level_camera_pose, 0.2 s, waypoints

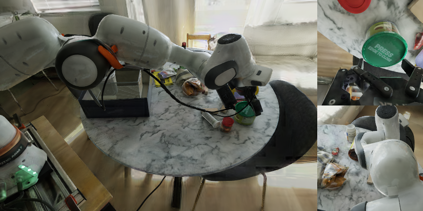R 368 504 510, 48 88 0, -3 1 100, 88. Camera 574, -4 68 74, 100 6 0
R592626378548588500497501600088

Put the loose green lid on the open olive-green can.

R593618378549587500497501600088
